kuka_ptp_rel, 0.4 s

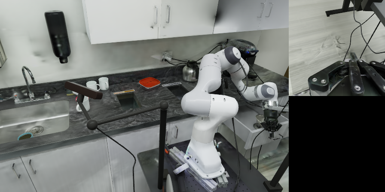R joints -32 59 -51 -105 12 116 -68, -20 -522 -56, -62 32 -71, 36 93 11, 0. Camera -610 534 763, 82 -28 -50, -33 -95 0

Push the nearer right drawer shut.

PTP_REL {A1 0.07, A2 -3.05, A3 1.45, A4 -0.74, A5 3.35, A6 0.65, A7 -1.98}
GRIP(0.0)
